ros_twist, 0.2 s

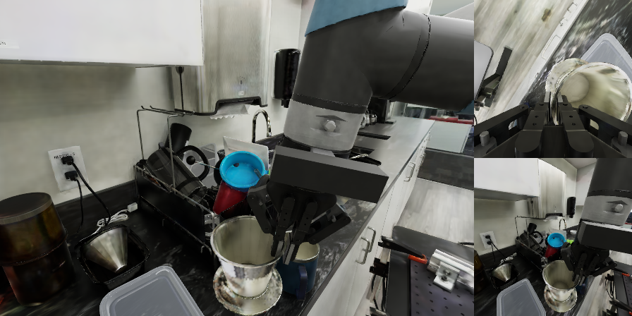R 407 448 367, 13 9 -99, 82 55 16, 6. Camera 282 675 588, 64 -68 -34, -73 -69 0

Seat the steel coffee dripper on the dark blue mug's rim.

twist: {linear: {x: -0.004, y: -0.004, z: -0.003}, angular: {x: 0.02, y: 0.01, z: 0.01}}
gripper: {position: 0.000}
